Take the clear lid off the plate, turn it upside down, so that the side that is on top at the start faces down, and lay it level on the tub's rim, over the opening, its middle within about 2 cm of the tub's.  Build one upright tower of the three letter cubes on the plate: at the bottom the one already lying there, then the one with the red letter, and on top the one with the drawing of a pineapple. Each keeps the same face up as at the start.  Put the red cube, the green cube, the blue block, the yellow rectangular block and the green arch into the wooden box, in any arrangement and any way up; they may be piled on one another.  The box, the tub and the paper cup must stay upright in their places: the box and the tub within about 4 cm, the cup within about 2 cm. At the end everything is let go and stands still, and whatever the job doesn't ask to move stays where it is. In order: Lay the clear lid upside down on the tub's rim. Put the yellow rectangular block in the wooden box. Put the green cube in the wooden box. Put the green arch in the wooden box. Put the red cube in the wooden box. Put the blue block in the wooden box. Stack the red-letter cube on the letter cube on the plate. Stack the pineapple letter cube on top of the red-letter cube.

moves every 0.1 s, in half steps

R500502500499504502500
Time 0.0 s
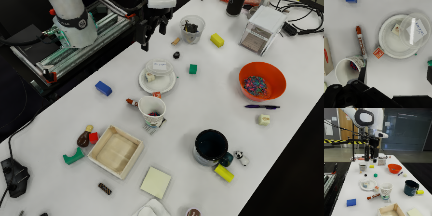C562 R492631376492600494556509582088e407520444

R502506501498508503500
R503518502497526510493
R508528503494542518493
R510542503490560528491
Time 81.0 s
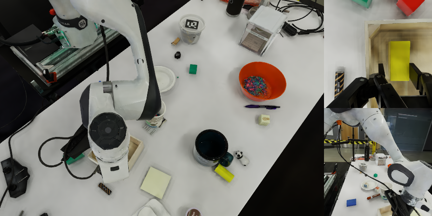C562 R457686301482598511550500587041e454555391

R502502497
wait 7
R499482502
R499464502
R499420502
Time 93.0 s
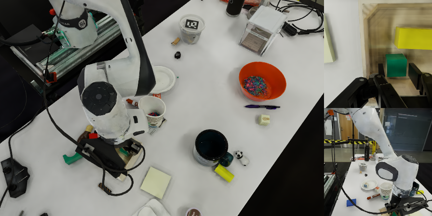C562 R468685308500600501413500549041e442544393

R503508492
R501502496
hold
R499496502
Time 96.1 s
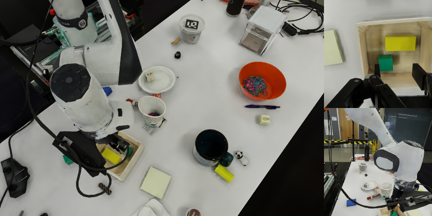C562 R459669305503600499418503558056e434536399

R314516490504558508518
R309522484502562507510
R328522481501558506514
R354520478498552503506
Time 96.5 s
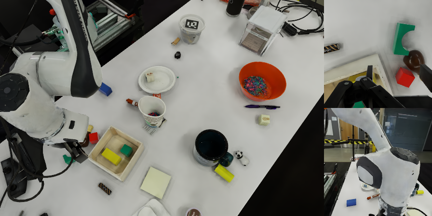C562 R430671304501600501437500578074e428535397

R401536480498540503505
R434554481498530503500
R468578482498520503500
R487594482498512506500
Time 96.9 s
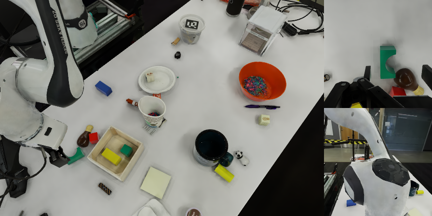C562 R419677303503600501449500586076e425537393

R496590482498506506500
R498580480498504506500
R496554476
R493532474
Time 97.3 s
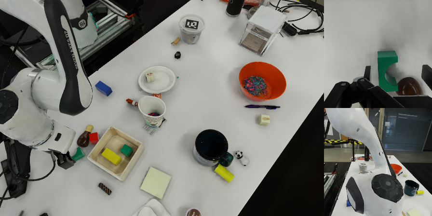C562 R420687305501600502450499587076e428541388

R494518472
R495512471
R497510472
R497512475
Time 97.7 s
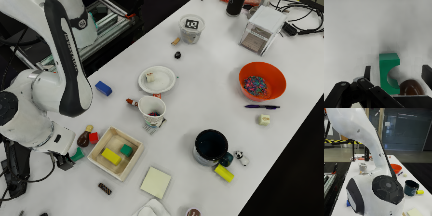C562 R419687303501600501451500587076e428542387

R496512479
R497512485
R499508492
R500504497
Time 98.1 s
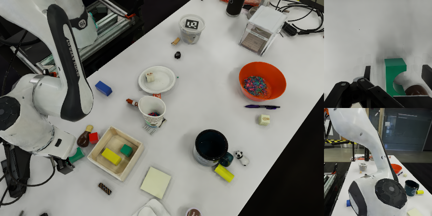C562 R419689301500600500451500587076e429544386

hold
R500496503
R500494503
R500494503
R500496503
R500496503
R500496503
R500496503
R500496503
R500496503
R500496503
R500496503
R500496503
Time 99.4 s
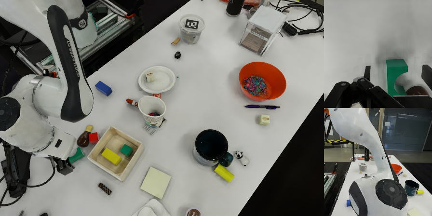C562 R419689300500600500451500587076e429544386

R501498506
R501500506
R501500506
R501500506
R500500503
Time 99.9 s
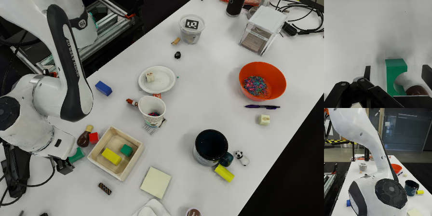C562 R419689301500600500451500587076e429544386

hold
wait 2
R502500501500500500460
R502500501500500500460
R500500500500500500460
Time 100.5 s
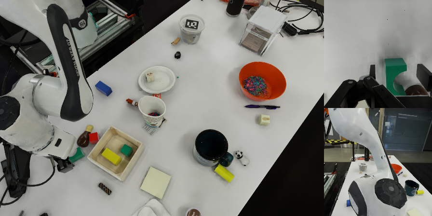C562 R419688301500600500451500587059e429543386

R500500500500500500460
R500500500500500500460
R500500500500500500460
R500500500500500500465
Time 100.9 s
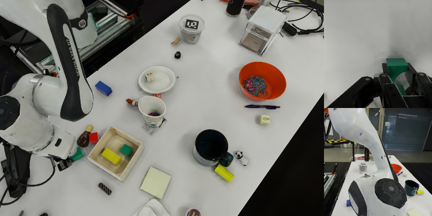C562 R419688301500600500451500587030e428543386

R500500500500500500471
R500500500500500500471
R500500500500500500471
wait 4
R500482500
R500464500
R503416500500502500490
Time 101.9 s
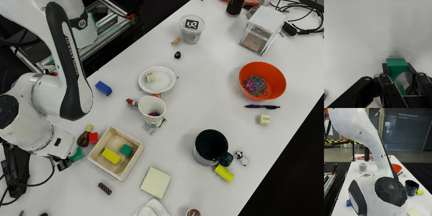C562 R420686300501600499451501587030e428542388

R505374504502506501490
R528362510500528500490
R556368514498548499490
R583412520497566498490
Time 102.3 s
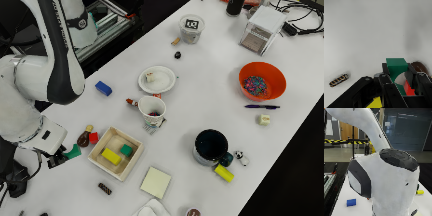C562 R425668298504600496463505593030e425535396

R598454522497576500490
R601488521499584502490
R596506515499588502490
R583508508501590506490
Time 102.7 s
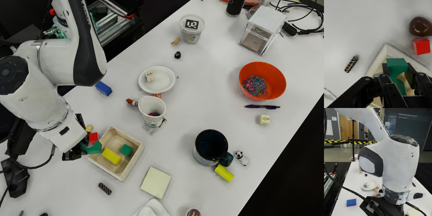C562 R442663302505600495502505600030e428532402

R576506501503592505490
R557504496507584508490
R542502492511576509490
R523504487511556509490
